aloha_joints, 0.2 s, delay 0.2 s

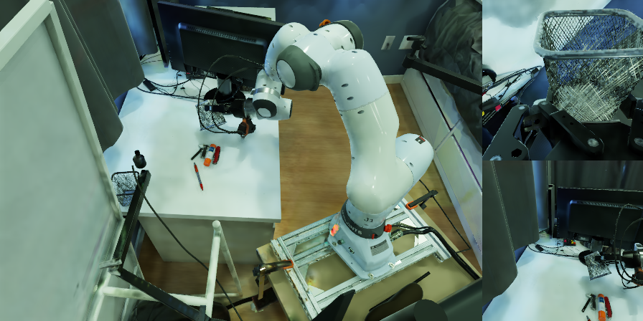R joints 17 43 -10 -114 134 117 -116, 681 228 133, 64 73 -25, -46 62 64, 77. Camera -237 499 1038, 54 -25 -80, -41 -91 0
[0.296, 0.755, -0.172, -1.982, 2.344, 2.044, -2.028, 0.87]

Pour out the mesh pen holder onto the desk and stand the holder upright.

[0.296, 0.744, -0.172, -1.992, 2.345, 2.047, -2.026, 0.42]
